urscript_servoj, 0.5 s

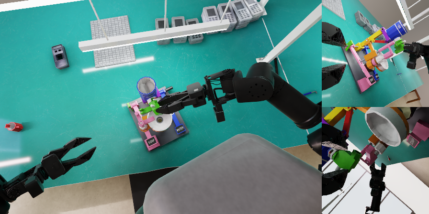R joints -29 -47 37 -111 97 -52 -28, 342 22 235, -6 96 -26, -67 15 73, 40. L joints -10 83 -66 -75 15 -73 -6, 275 301 151, 37 -89 -28, -85 -20 -48, 36. Camera 168 51 861, 27 -6 -96, -21 -98 0
servoj([-0.5122, -0.8170, 0.6484, -1.9390, 1.6944, -0.9142, -0.4869]) # right
rq_move(143) # right
servoj([-0.1669, 1.4550, -1.1484, -1.3044, 0.2676, -1.2704, -0.1079]) # left
rq_move(157) # left

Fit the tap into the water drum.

servoj([-0.3805, -0.7293, 0.6896, -1.7175, 1.7977, -0.6408, -0.8834]) # right
rq_move(255) # right
rq_move(154) # left
